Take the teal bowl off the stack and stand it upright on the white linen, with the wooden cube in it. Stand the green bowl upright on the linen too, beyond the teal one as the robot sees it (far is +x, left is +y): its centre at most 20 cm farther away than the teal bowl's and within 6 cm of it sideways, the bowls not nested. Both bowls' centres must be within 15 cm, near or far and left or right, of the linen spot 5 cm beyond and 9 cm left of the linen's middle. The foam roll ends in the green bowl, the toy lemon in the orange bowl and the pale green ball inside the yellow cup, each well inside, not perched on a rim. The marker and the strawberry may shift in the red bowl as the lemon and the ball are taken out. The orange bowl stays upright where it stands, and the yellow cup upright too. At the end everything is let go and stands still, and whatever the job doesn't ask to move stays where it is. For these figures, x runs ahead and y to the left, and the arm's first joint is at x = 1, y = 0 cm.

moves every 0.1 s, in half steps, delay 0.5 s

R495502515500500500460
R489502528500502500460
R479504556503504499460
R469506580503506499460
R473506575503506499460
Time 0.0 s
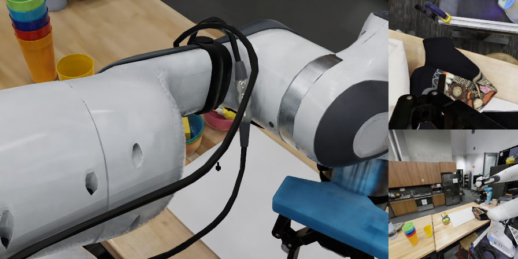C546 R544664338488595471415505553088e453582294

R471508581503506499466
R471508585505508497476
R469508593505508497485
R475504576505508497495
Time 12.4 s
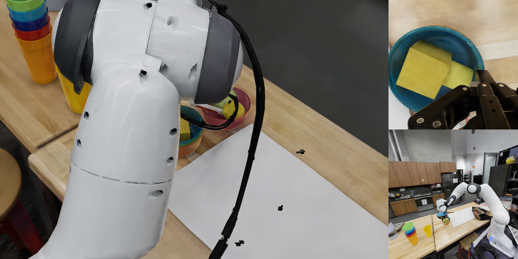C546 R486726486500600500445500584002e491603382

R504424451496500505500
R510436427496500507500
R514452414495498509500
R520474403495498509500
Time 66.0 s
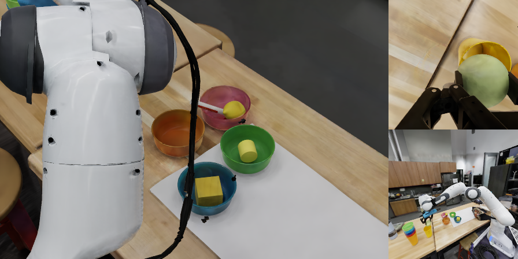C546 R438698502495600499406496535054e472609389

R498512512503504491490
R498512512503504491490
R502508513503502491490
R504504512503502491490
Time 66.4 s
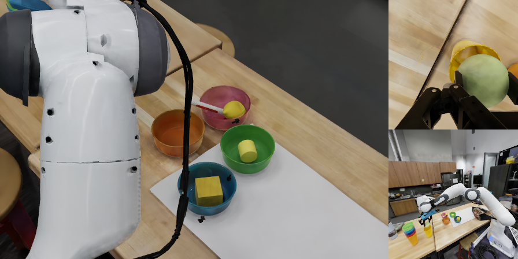C546 R434699503496600498407497536054e470611390

R508500513505502491490
R509498511505502491490
R509496511505502491490
R509496511504502493490
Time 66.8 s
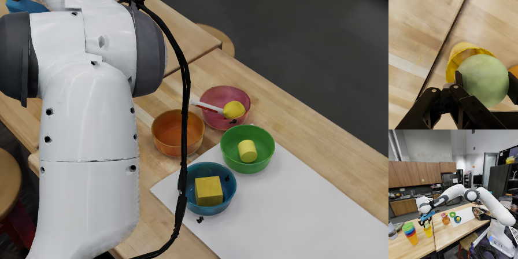C546 R432702503496600498407498537054e469613391

R506498508502502494490
R504500506
R503502503
hold
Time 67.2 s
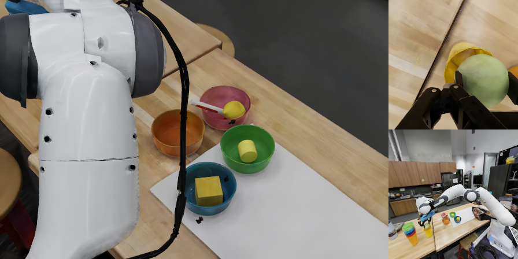C546 R433702503497600498407498537054e468613391

hold
hold
hold
hold
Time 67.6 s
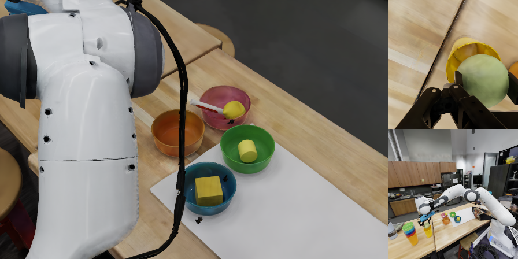C546 R433702504500600500407500538054e468613391

hold
hold
hold
R500512500
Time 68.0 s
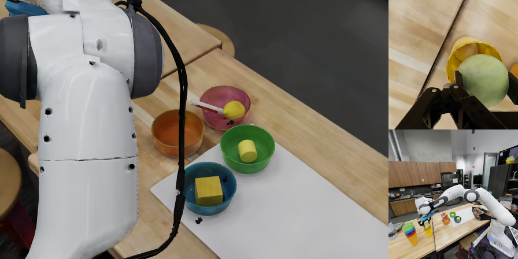C546 R434702504500600499407500538054e468614391

R502524501
R502526501
R503528503
R501526504
R500524506
R499520508
R500520506
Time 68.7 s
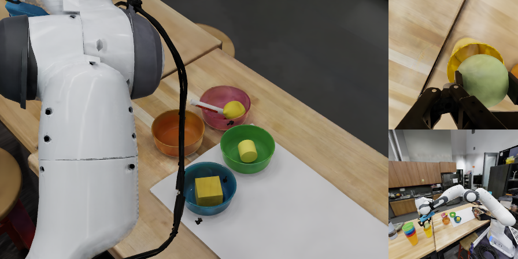C546 R434703504500600498407501538054e468614392

R500520506
R500516506
R501512504
R501510504
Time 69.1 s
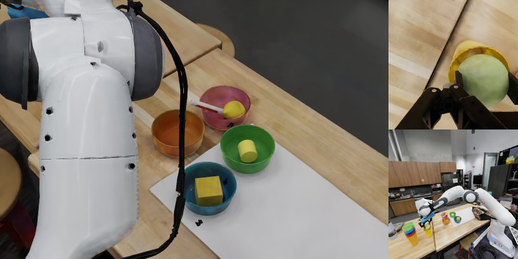C546 R434707504500600497407501538054e468616393

R501508504506498500521
R501506504506498500521
R499506502504498499521
R500504500504500501514
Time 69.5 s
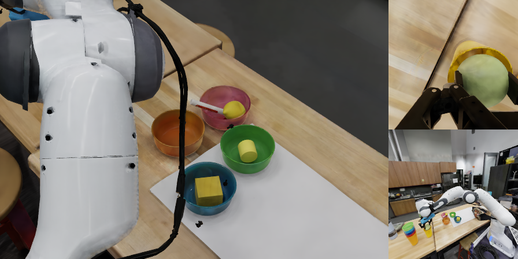C546 R434709504500600497407501538054e468617393

R500504500504500501505
R503504499
R503502497
R502498494
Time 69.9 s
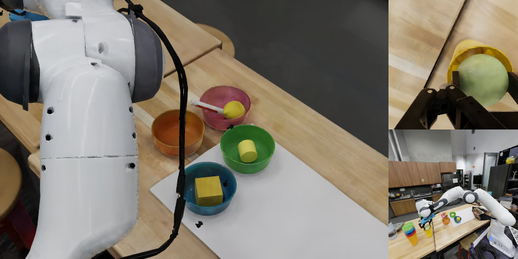C546 R434709504500600498407501538069e468617393

R502494494
R502492494
R503492497
R503494497
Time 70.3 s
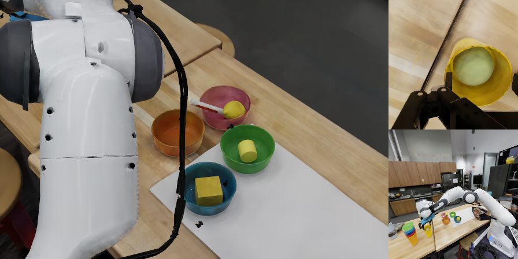C546 R434711505500600500407500538074e468617393

hold
hold
hold
R497502501
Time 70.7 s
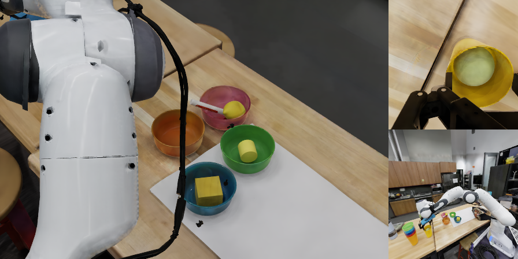C546 R434710505500600500407500537074e468616393

R496502501
R496502501
R496502501
R496502501
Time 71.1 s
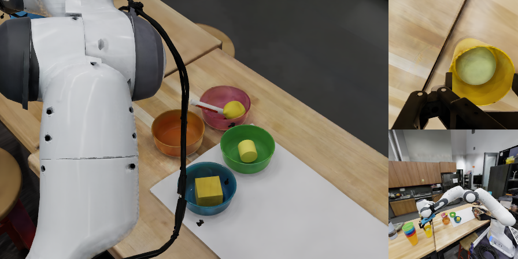C546 R434710504500600500407500538074e468616392

R496500501
R496500501
R496500501
R496500501
R497502501
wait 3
R499490502
R499478502
R522468499499502497500
R544460494499504497500
R574464487496508494481
R596470479494512492481
R600480472492512491483
R601488468492514491493
R600492466492514491500
R601492464493514489500
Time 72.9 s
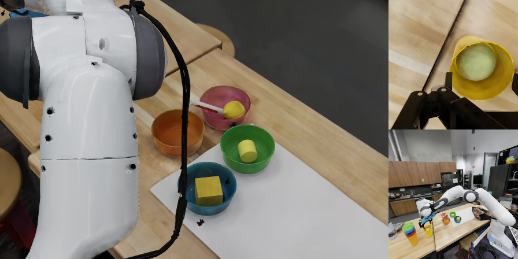C546 R437707505500600501408500539072e470614392

R603492463491516489500
R603494463491518489500
R602494465491518489500
R602496467491518489500
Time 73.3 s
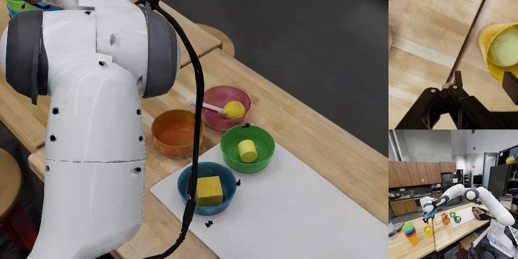C546 R452705504503600499411504545055e474611390

R602496467491518489500
R602496467489518488500
R602496467489518488500
R601496468489518488500
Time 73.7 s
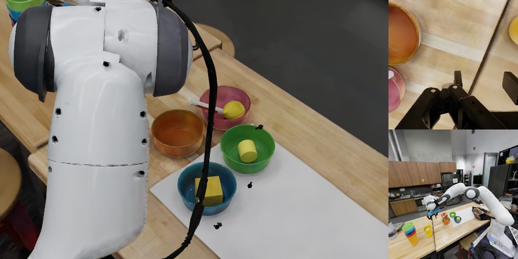C546 R467706501507600496416508553055e477609389

R601496470491518489500
R600498472491518489500
R601500475489516488500
R601504475489516488500
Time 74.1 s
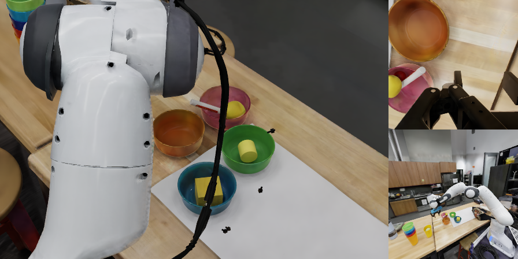C546 R481707499511599491421514560055e481609388

R602506479489516488500
R602510484491514489500
R597512488491514489500
R571510494492510491500
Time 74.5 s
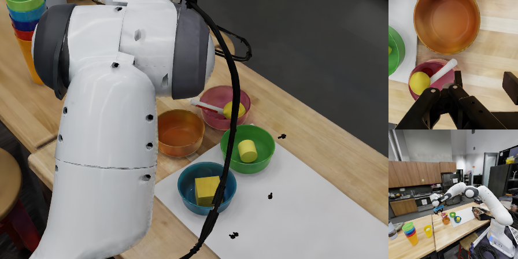C546 R496708495513598487428519567055e484609388

R562510498492506491500
R555510499492506491500
R553510499494504492500
R551508500494504492500
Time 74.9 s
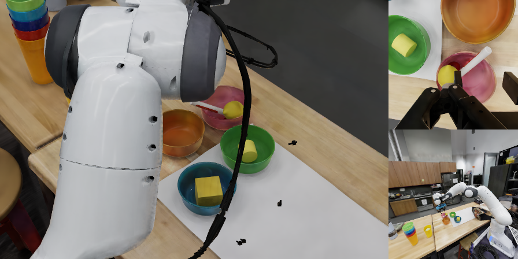C546 R508709492515597483434523571055e487610388

R546506501494502492500
R535502501494502494500
R531504502496500494500
R528506503496500494500
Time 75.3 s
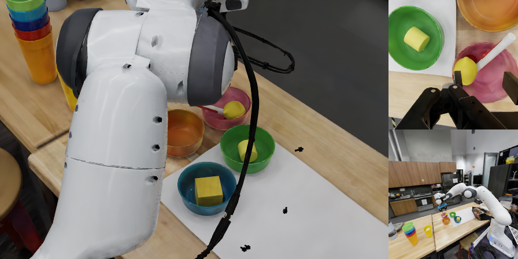C546 R517711490515597480438525574055e489612389

R528508503496500494500
R529508501496500494500
R531510502496500494500
R527506503496500494500
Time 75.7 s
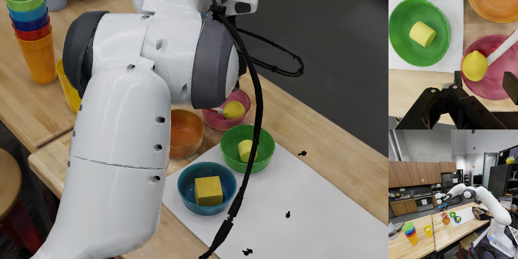C546 R522713489516596479440526575055e491613390

R521502505496498494500
R517500506496498494500
R515498505496498494500
R516496503496498494500
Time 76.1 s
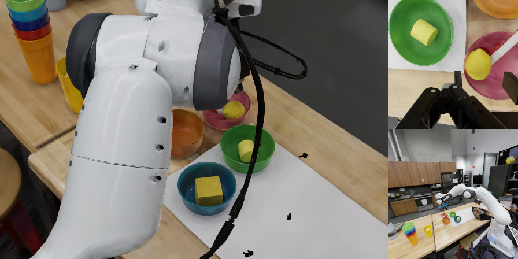C546 R523714489516596478441527576055e491614391

R514496503496498494500
R511498504497498495500
R508500503
R504500501
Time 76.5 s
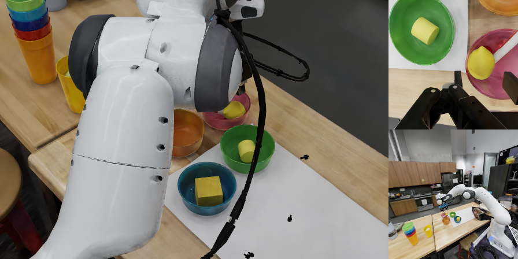C546 R525715489516596478441527576055e492615391

hold
hold
hold
hold
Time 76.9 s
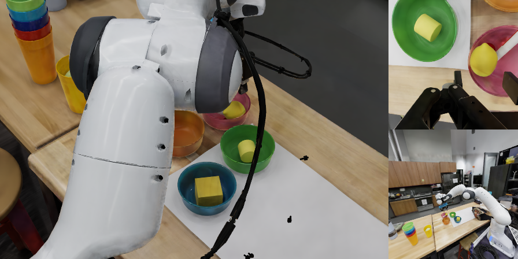C546 R526715490518596477441529575055e492616392

hold
hold
hold
R499524497
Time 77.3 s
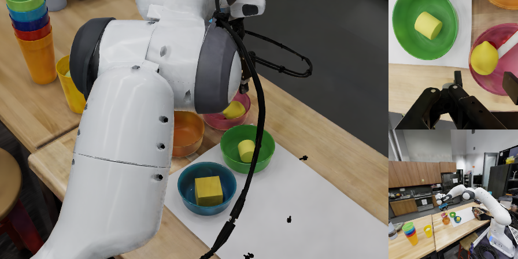C546 R526715490518595476441530575055e492617392

R497544497
R497548497
R497556501
R499552504
R499546504
R501534504
R501528504
R501524504
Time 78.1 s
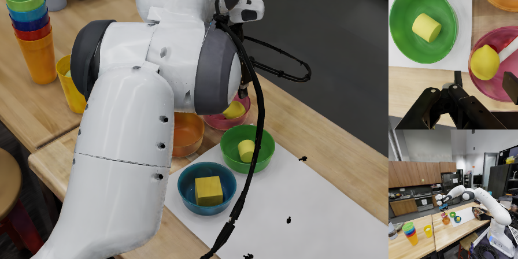C546 R526719489518595475441531575055e492619393

R501524504
R499526504
R499526504
R499528504
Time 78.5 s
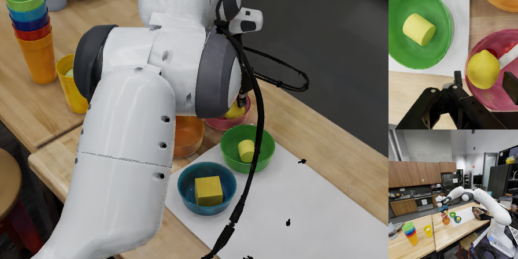C546 R526725489518595475440531574055e492621394

R501522504
R501514504
R501510504
R501506504
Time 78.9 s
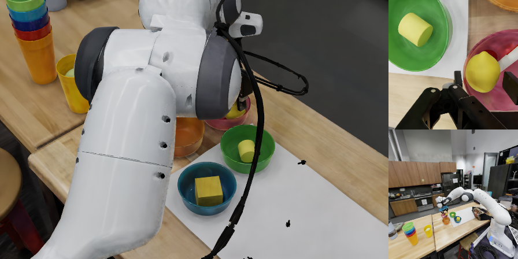C546 R526728489518595475440531574055e492623395

R501506504
R501506504
R499506502
R498504499
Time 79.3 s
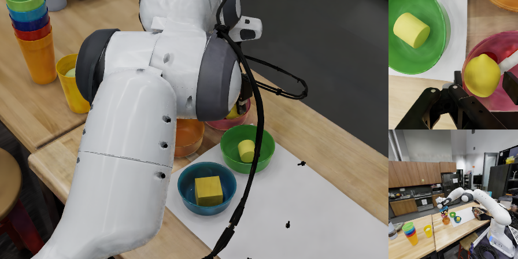C546 R526730489518595475440531574055e492623395

hold
hold
hold
R499496497
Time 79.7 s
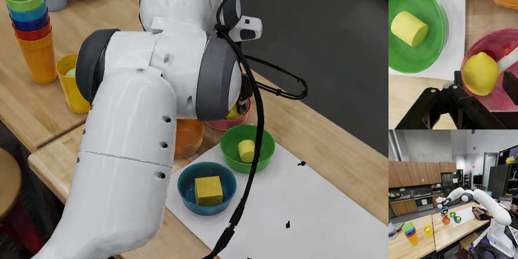C546 R526730490518595476441530575055e492623395

R499496497
R499496497
R499496497
R499496497
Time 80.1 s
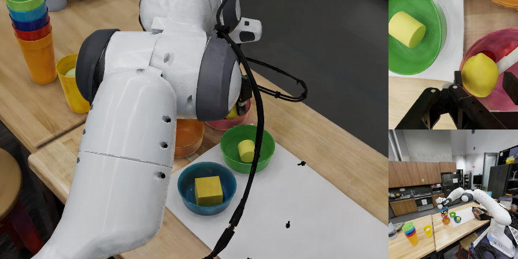C546 R526731490518595476441530575055e492623395

R499496497500500500460
R499496497500500500460
R499498497500500500460
R500500500500500500460
R500500500500500500460
R500500500500500500460
R499500502500500500460
hold
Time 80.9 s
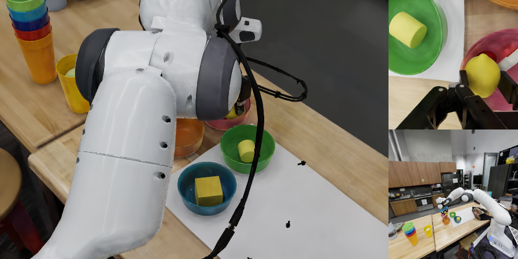C546 R526730489519595476441530575042e492623395

hold
hold
hold
hold
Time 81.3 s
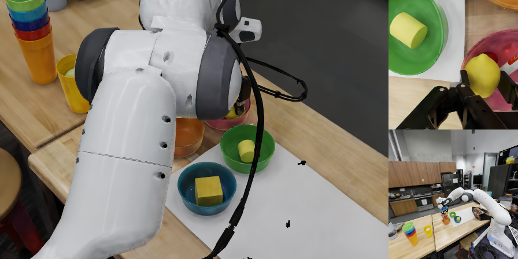C546 R526730489519595476441530575041e492622395

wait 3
R500492500
R500482500
R501466498
R499452497
R496428492501500503490
R493410489503500505490
R472388476505500510490
R451374463509498516490
R425404447510498520490
R407438437512498521490
